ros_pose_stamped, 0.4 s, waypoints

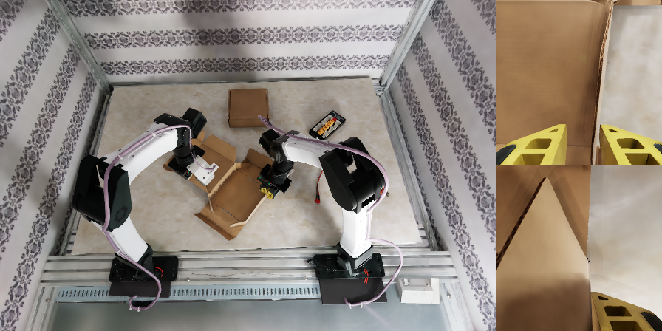R 232 -73 22, -25 29 -92, -59 -80 -9, 2. L 286 172 96, 3 2 -100, -81 58 -1, 20. Camera -169 -28 936, 49 2 -87, -1 -100 -2
right_pose: {position: {x: 0.2315, y: -0.0730, z: 0.0223}, orientation: {x: -0.933, y: 0.300, z: 0.168, w: 0.102}}
right_gripper: {position: 0.0017}
left_pose: {position: {x: 0.2864, y: 0.1721, z: 0.0955}, orientation: {x: -0.457, y: 0.889, z: 0.001, w: 0.017}}
left_gripper: {position: 0.0200}

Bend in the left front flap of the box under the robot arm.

right_pose: {position: {x: 0.2293, y: -0.0802, z: 0.0158}, orientation: {x: -0.936, y: 0.303, z: 0.159, w: 0.081}}
right_gripper: {position: 0.0000}
left_pose: {position: {x: 0.2799, y: 0.1737, z: 0.1032}, orientation: {x: -0.448, y: 0.894, z: 0.013, w: 0.010}}
left_gripper: {position: 0.0204}
